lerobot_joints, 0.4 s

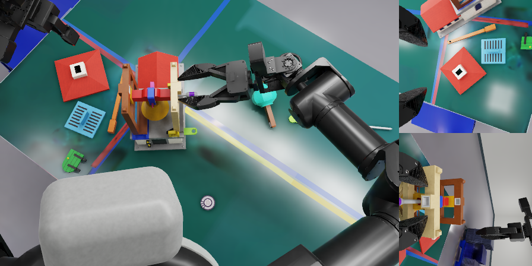R joints -67 -53 86 -87 -62 -11 58, 445 -45 254, -10 96 -26, 99 10 0, 49. L joints 51 156 37 -64 -44 -67 -5, 555 262 279, 17 1 -99, 34 94 7, 69. Camera 78 -111 1114, 29 2 -96, 6 -100 0
{"right_j1.pos": -67.5, "right_j2.pos": -53.5, "right_j3.pos": 85.6, "right_j4.pos": -87.2, "right_j5.pos": -61.7, "right_j6.pos": -11.3, "right_j7.pos": 58.1, "right_grip.pos": 53, "left_j1.pos": 50.6, "left_j2.pos": 155.6, "left_j3.pos": 37.1, "left_j4.pos": -64.3, "left_j5.pos": -44.2, "left_j6.pos": -66.9, "left_j7.pos": -5.2, "left_grip.pos": 74}

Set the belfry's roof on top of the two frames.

{"right_j1.pos": -67.5, "right_j2.pos": -53.5, "right_j3.pos": 85.6, "right_j4.pos": -87.2, "right_j5.pos": -61.7, "right_j6.pos": -11.3, "right_j7.pos": 58.1, "right_grip.pos": 54, "left_j1.pos": 55.0, "left_j2.pos": 152.3, "left_j3.pos": 33.9, "left_j4.pos": -65.5, "left_j5.pos": -30.6, "left_j6.pos": -56.7, "left_j7.pos": -18.9, "left_grip.pos": 75}
